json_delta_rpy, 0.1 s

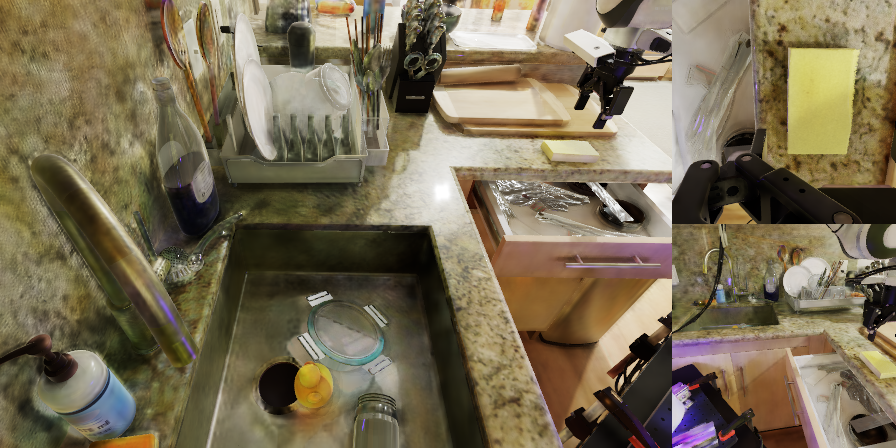R 567 -340 100, 0 0 -100, 80 -60 0, 89. Camera 260 618 512, 58 -44 -68, -59 -81 2

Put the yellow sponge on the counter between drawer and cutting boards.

{}
